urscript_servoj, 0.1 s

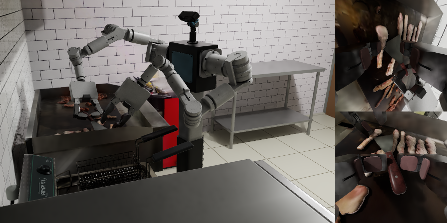R joints 14 89 84 38 -119 -69 65, 683 -77 391, 18 75 -63, 98 -13 12, 0. L joints 22 94 -29 -100 -31 103 -148, 631 56 407, 60 -23 -77, 72 -26 64, 71. Torso joints 338. Base. Camera 1291 1549 1069, -54 -77 -34, -82 58 0
servoj([0.2466, 1.5555, 1.4674, 0.6596, -2.0772, -1.2087, 1.1419]) # right
rq_move(255) # right
servoj([0.3840, 1.6432, -0.5071, -1.7381, -0.5389, 1.8012, -2.5835]) # left
rq_move(78) # left
set_torso([0.338])
set_base([0.000, 0.000, 0.0000])

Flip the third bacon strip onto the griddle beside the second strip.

servoj([0.2637, 1.5622, 1.4715, 0.7036, -2.0707, -1.1919, 1.1241]) # right
servoj([0.4009, 1.6603, -0.5267, -1.7295, -0.5127, 1.8134, -2.5595]) # left
set_base([0.000, 0.000, 0.0006])
